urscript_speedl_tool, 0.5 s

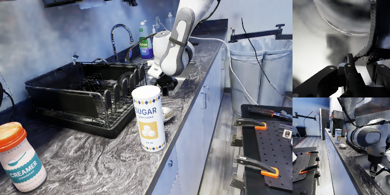R 43 452 888, -2 96 27, 100 1 3, 23. Camera 383, -6 46 89, 99 13 0

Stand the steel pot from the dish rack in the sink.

speedl(in_tool([0.001, 0.001, -0.001, -0.01, 0.00, 0.00]), a=5)
rq_move(254)
